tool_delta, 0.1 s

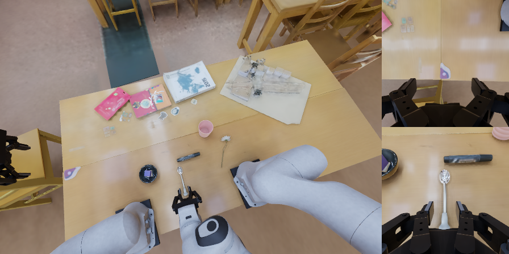R -23 796 -60, -17 76 62, 96 0 27, 36. L -545 521 52, 1 100 0, 32 0 -95, 85. Camera 862, 1 95 32, 100 -1 0

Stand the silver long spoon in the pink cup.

R496499502500499499499 L500500500
